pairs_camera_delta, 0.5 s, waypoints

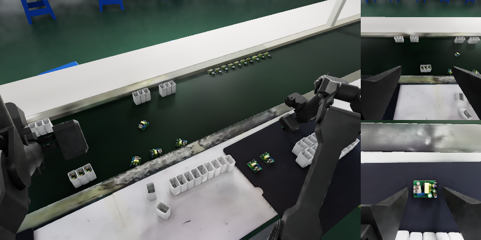R 434 21 906, -18 48 86, 86 -35 37, 60. L -280 57 443, -37 -3 93, 88 -34 34, 86. Camera 689, 0 -70 -72

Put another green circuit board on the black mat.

R: position x=-18 y=-31 z=-29 rotation rx=+0.0 ry=-0.1 rz=-0.1 grip=-2 | L: position x=+0 y=+0 z=+0
